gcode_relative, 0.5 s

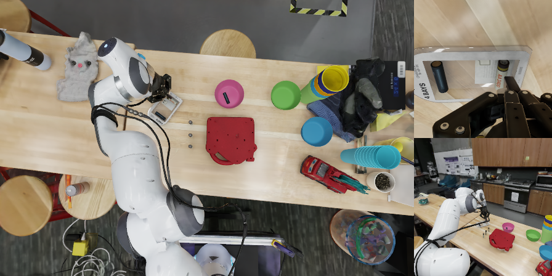R 681 178 42, -19 -33 -93, 79 -61 6, 0. Camera 449 -3 963, 6 3 -100, -1 -100 -3

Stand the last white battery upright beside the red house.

G91 G1 X0.0 Y0.6 Z-4.9 A0.1 B0.1 C0.0 S15.4
